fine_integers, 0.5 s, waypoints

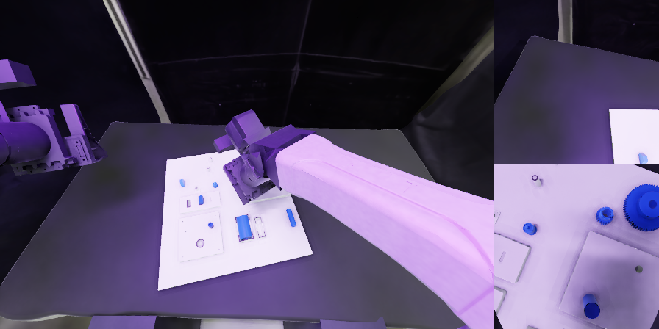R 326 -31 75, 33 22 -92, 56 -83 0, 42. L 338 320 218, 73 15 -66, 21 -98 1, 73. Camera 121 -17 510, 57 0 -82, 1 -100 0
32611,-3132,7486,-28344,-8618,-5899,4248,33788,31953,21811,-27815,-3086,-12551,7299

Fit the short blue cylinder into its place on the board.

33374,-4081,9042,-28351,-8261,-6533,4229,33759,31931,21813,-27826,-3102,-12542,7299
